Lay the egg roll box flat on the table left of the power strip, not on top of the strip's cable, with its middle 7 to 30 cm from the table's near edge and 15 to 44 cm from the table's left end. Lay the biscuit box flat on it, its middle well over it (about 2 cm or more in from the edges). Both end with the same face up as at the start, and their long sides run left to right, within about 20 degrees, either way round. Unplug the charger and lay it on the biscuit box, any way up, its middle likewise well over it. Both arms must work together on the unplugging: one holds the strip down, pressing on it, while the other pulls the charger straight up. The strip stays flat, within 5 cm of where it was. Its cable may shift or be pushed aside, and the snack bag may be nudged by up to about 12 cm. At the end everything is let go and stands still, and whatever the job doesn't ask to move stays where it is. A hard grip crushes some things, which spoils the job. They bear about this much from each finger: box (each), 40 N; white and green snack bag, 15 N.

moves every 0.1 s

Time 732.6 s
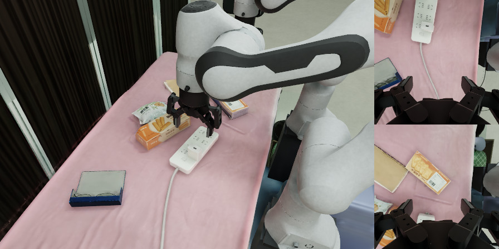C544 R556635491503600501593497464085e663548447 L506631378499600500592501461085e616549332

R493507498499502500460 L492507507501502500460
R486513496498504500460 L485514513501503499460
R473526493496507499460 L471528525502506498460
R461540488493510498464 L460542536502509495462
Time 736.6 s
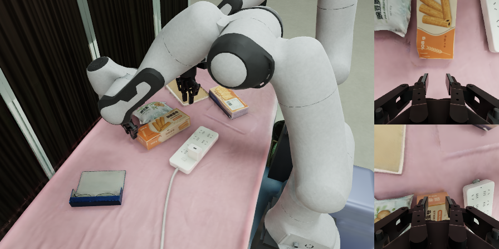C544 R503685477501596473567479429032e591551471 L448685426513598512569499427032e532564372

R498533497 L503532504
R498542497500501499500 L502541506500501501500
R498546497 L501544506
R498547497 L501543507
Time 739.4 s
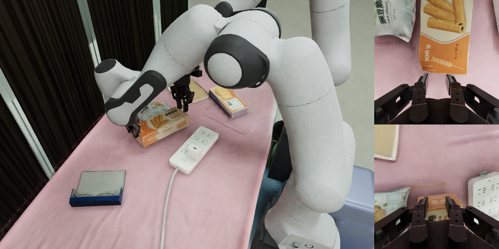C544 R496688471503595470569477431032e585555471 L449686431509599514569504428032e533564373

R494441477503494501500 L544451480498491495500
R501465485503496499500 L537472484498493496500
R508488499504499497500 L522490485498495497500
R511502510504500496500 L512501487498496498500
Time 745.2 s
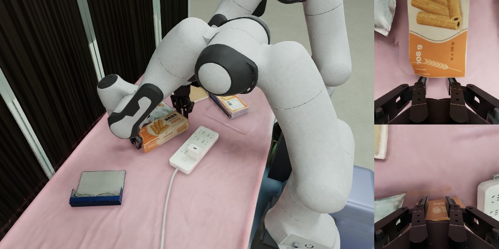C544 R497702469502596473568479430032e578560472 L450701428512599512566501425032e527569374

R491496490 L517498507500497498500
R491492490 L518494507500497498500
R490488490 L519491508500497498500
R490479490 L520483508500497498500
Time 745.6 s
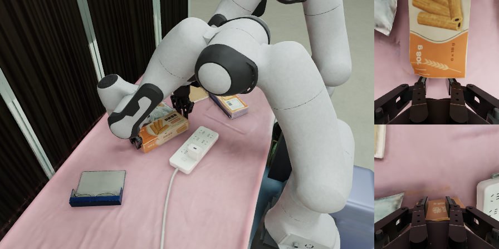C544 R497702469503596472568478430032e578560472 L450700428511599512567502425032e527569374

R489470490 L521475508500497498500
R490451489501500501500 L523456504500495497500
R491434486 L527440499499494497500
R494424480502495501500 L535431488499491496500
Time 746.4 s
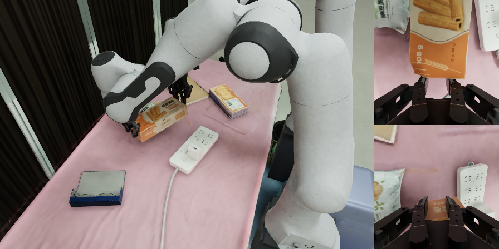C544 R494678465504595470573477435032e589552469 L451676420507599513572504431032e539556367

R499493492503499500500 L528499503500496494500
R498497495503500500500 L523503505500496494500
R497497497503500501500 L519502505500497495500
R497497498503500501500 L516502505500497495500
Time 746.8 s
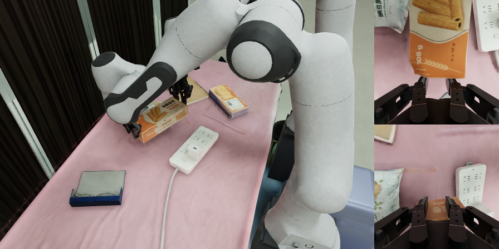C544 R495678464505595470573476436032e589552468 L452677420508599512573503431032e540556367

R496496498503500501500 L516501505500497495500
R496495498503500501500 L516500505500497495500
R496495498503500501500 L516499505500497495500
R496495498503500501500 L516498506500497496500
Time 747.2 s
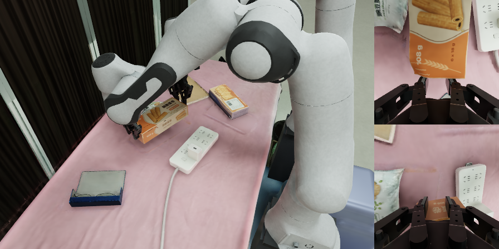C544 R495678464505595470573476436032e589552468 L452677419508599512573502431032e539556367

R496495498503500501500 L515498506500497496500
R496495498503500501500 L515498506500497496500
R496495498503501501500 L515498506501497496500
R496495497 L513497506501498497500
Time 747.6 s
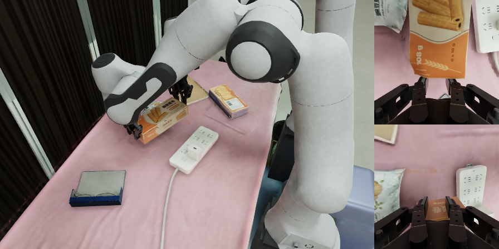C544 R495678465506596472573477436032e589552468 L453678419509599512574501433032e539556367

R496495497 L513497506501498497500
R496495497 L513497506501499497500
R496495496 L512497506501499497500
R496495496 L512497506501499497500
R496495496 L512497507501499497500
R496495496 L512497507501499497500
R496495496 L512497507501499497500
R496495496 L512497507501499497500
R496495496 L512497507501499497500
R494493490 L517494506501498497500
R492491483501501502500 L521492506501498497500
R495486472500500503500 L527487493501496497500
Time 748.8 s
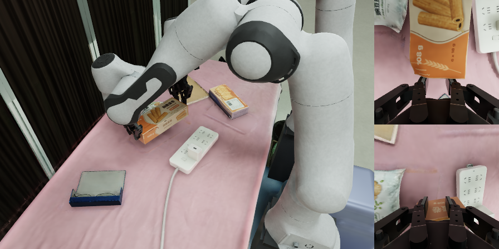C544 R495678464506596473574477436032e590551468 L453678419509599512574501433032e540556366

R498481461499498503500 L533482481501495497500
R501476452498497504500 L539477471501494497500
R503478458498498504500 L539479478501495498500
R507482455497499504500 L543483477502495498500
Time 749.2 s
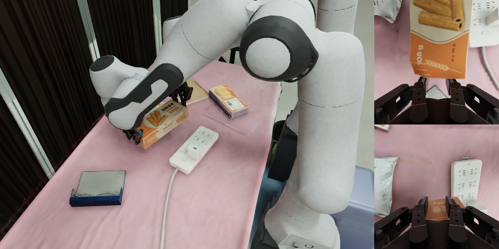C544 R495675456505596473577479440032e591550466 L455674409509599512578500437032e544552362

R511486454496499504500 L545488476502496497500
R512489449495499504500 L546493471502495497500
R508491456495501504500 L540495479503496498500
R507492454495500505500 L540495478503497499500
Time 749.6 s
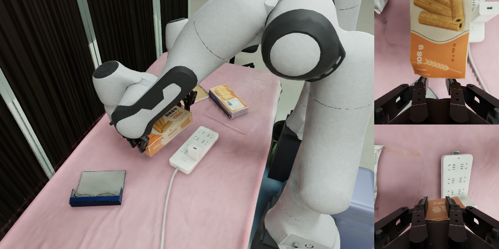C544 R498674447506596471580478444032e594549464 L461672398510599511581499441032e550548358

R507492453494500505500 L540495477503497499500
R509492449494499505500 L542496473503496499500
R507492456494500505500 L538496481504497499500
R507492455494499505500 L539496480504497499500
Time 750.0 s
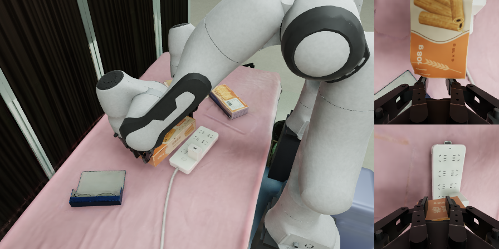C544 R501674437506595469582478447032e596548461 L465672386509599511583499445032e556545354

R508492454494499505500 L540496479504496499500
R509492450493499506500 L541496475504496499500
R507492457494499505500 L538496483504497500500
R508492456494499505500 L538496482504497500500
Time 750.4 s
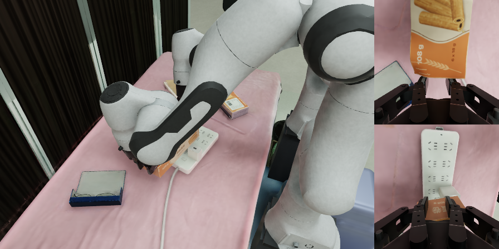C544 R503674428505594466584478450032e597547460 L470672375509599512586499449032e561543350

R508492455494499505500 L539497481503496500500
R509493450494498505500 L541498476503496499500
R507493457494499504500 L537498484503497499500
R508493455494499504500 L538498482503497499500
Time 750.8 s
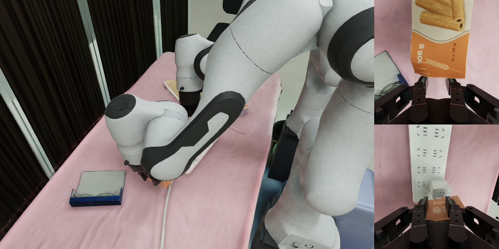C544 R506675418505593464586478454032e597547458 L475672365508599513588499453032e566542347

R508493453494499505500 L539499480502497500500
R509493449493498505500 L541500476502497500500
R508493456494499504500 L538499483
R508494454494498504500 L539500482502498499500
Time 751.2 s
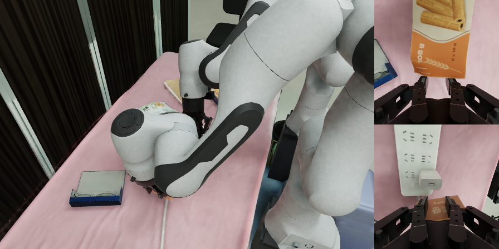C544 R509675409504592461588478458032e598547456 L480673354507599514591500458032e571541344

R508494453494498504500 L539500481502498499500
R509495449493498504500 L540501476501497499500
R507496456494498503500 L536501484
R507497454494498503500 L537501483501498500500
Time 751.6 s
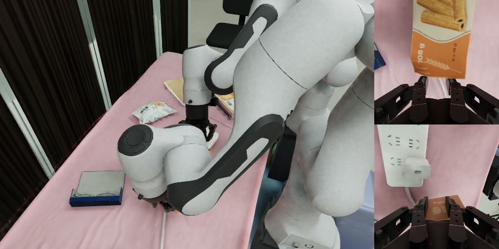C544 R512675399504591459590479462032e598547454 L485673343506599515593500462032e575541341

R507499453494498503500 L537501482502498500500
R508501449493497503500 L539502477502498500500
R506502456494498503500 L536502485
R506502455494498502500 L536502484502498500500
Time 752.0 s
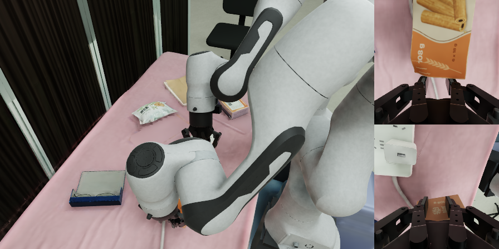C544 R515675389504590456591479465032e598548452 L490674332506599515594500466032e579540340

R506502453494497502500 L536502483502498500500
R507502449493497502500 L537503478502497500500
R504501456493497502500 L533502485
R503503454493497502500 L533504484502498500500
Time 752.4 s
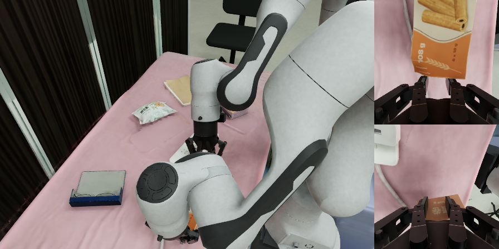C544 R518676380504589454593480469032e596549450 L496675322505599515596500471032e583540338

R503505453493497502500 L533506483502498500500
R503507449492496502500 L534508478502498500500
R502506457493497501500 L530507487
R500517462494498501500 L527519493502500500500
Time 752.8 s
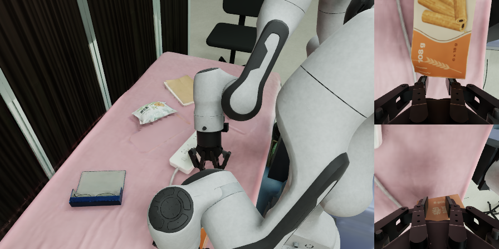C544 R521678370505587451594480473032e593551448 L501676311504599516597500475032e584541337

R499528467494498500500 L524530499501500500500
R498532470494499500500 L522537502
R498540475495499500500 L520548506
R496545479496500500500 L517554510503501498500
